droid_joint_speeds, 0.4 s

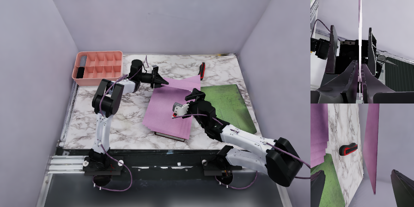R joints 41 60 23 19 19 -75, 303 -154 180, 89 35 -30, 34 -5 94, 80. L joints -21 128 80 37 73 -102, 389 -24 180, -7 -100 -7, 38 -9 92, 3. Camera -175 52 946, 49 -2 -87, -1 -100 1

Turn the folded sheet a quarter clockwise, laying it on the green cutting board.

[-0.07, 0.40, 0.26, -0.03, -0.01, 0.00, 0.11, 0.00, 0.01, 0.00, 0.03, 0.00, -0.02, 1.00]
